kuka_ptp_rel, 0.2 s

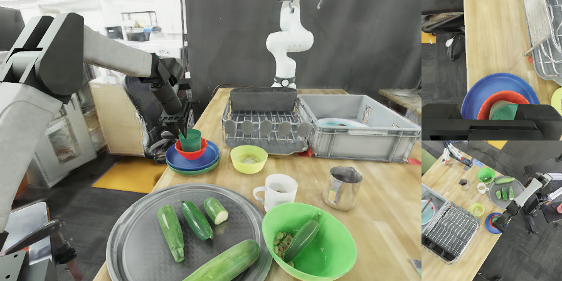R joints 41 135 114 -38 2 -9, 417 346 98, 41 31 -86, 73 -67 11, 26. Camera 242 -279 405, 37 81 -46, 90 -43 -5

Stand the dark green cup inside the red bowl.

PTP_REL {A1 -0.02, A2 -2.49, A3 0.35, A4 -0.69, A5 -0.24, A6 0.13}
GRIP(24.9)
